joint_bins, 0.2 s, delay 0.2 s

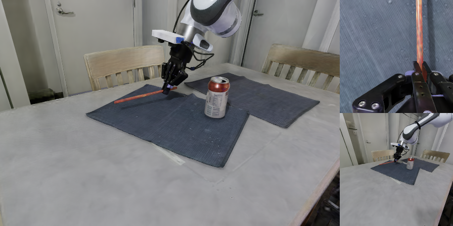R joints -38 63 47 -88 -25 137 104, 716 67 52, 7 41 -91, 99 -15 0, 8. Camera 192 509 328, 66 -59 -47, -65 -76 5

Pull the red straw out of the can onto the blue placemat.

129 130 127 129 128 129 127 0
